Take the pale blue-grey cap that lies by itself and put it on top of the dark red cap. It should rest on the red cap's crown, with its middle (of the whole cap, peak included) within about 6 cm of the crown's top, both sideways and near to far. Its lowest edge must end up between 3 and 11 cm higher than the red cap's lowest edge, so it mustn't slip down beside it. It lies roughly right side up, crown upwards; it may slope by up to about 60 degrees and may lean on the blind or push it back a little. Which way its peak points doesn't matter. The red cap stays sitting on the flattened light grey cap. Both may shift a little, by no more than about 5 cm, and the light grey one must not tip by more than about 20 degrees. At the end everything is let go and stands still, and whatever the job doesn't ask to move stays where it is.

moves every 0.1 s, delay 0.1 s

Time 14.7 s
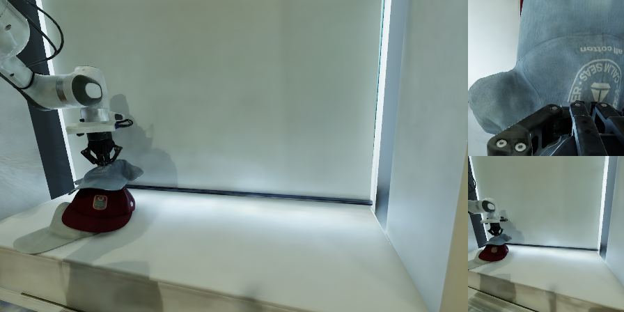C513 R385556447500600499402499479008e385451334

R500504502
R500502499
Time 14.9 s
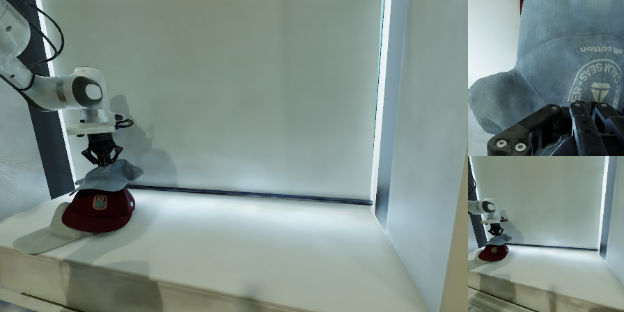C513 R385557448500600500402500480008e385452335

R500501498
R500499498
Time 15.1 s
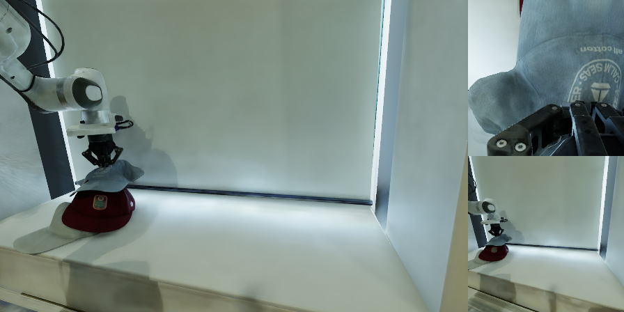C513 R384558449500600500402500480008e385452335

R501499498
R501499498
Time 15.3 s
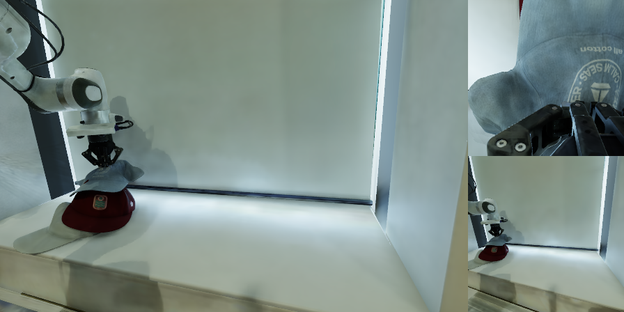C513 R384558449500600501402500480008e384452335

R501499498
R501499498
R501498497
R501498497
R501498497
R501498498
